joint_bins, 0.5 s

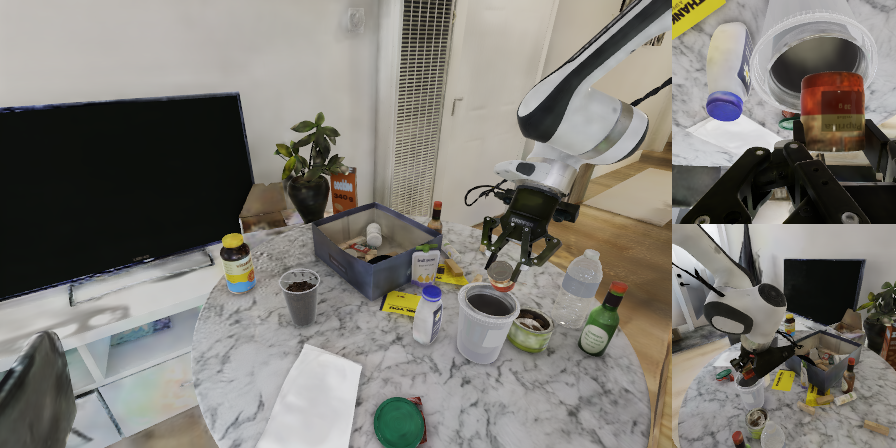R joints -16 0 4 -146 46 131 -136, 421 15 209, 3 55 -84, -100 6 1, 45. Camera 264 596 583, 65 -61 -46, -69 -72 -2

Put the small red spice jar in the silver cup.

128 131 128 129 132 125 124 13
